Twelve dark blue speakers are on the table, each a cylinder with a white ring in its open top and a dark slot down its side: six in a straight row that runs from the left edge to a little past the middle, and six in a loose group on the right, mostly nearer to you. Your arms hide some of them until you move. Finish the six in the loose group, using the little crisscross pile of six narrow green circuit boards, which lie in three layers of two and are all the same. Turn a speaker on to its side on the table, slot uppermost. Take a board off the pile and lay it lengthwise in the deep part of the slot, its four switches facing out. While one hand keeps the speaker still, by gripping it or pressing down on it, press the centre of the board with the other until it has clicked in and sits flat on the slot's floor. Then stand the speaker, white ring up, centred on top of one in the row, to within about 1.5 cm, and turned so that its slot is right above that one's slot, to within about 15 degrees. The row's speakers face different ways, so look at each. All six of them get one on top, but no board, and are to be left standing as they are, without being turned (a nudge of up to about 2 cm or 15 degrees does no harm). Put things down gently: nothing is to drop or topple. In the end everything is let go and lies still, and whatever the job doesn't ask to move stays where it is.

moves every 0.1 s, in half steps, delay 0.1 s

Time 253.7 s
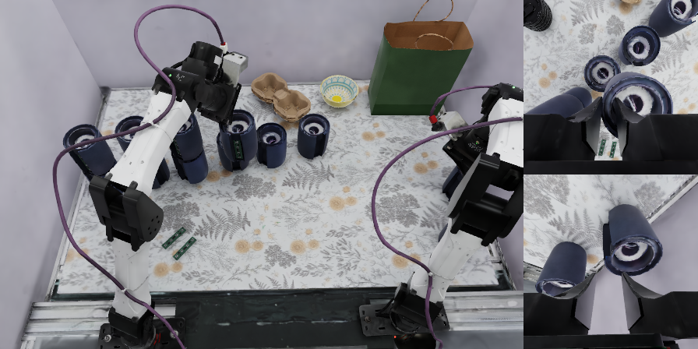C557 R624710379501600508574494567035 L473686410529578556588500453019

L474394540530490488490
L478400533532490489490
L481404528534490490490
L484408523534492490490
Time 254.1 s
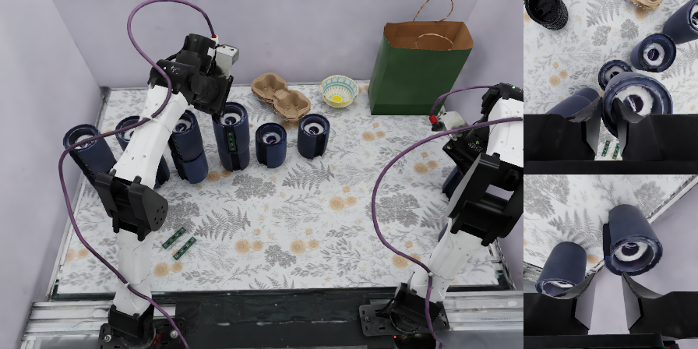C557 R624710379501600508574494567035 L468686416524578558591502459019

L485410526534492490490
L485408529534492490490
L490396529538494487490
L494398529538494487490
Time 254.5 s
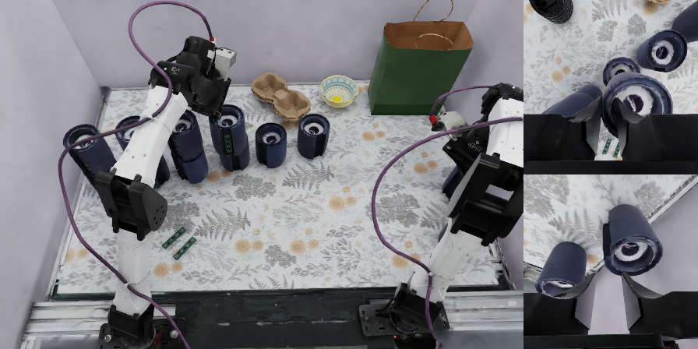C557 R624710379501600508574494567035 L466688416520580557592504462019

L497404528538496487490
L500410528539496488490
L501410526538498487490
L501396522539498486490
